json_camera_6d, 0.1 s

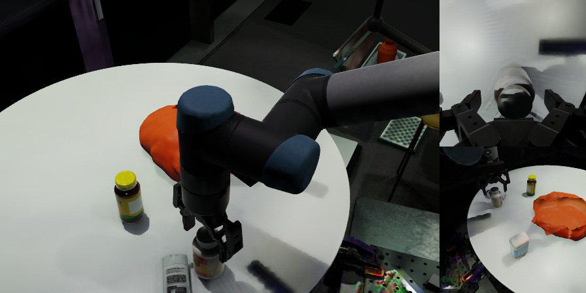R -22 163 811, -1 75 66, 69 48 -54, 85. Camera 736, 0 -75 -66
{"arm": {"position": [-0.022, 0.163, 0.811], "rotation": [0.727, -0.450, 0.518, 0.686, 0.485, -0.542], "gripper": 0.085}}

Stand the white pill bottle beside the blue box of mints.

{"arm": {"position": [-0.020, 0.181, 0.827], "rotation": [0.729, -0.449, 0.516, 0.684, 0.484, -0.546], "gripper": 0.085}}
